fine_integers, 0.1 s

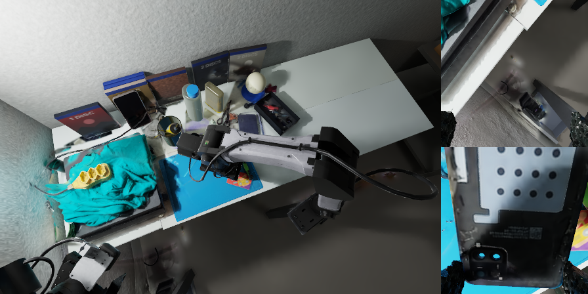R 277 -104 68, -5 -9 -99, -78 -61 9, 74. L 212 275 189, 14 -31 -94, -91 -42 0, 85. Camera 147 -1 768, 27 -19 -94, -56 -83 1
27664,-10366,6795,27345,-13290,-61,7353,21166,27466,18923,24649,-15734,4307,8540

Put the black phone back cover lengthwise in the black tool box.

28394,-13494,9066,28851,-11854,502,6928,21167,27462,18926,24666,-15725,4289,8530
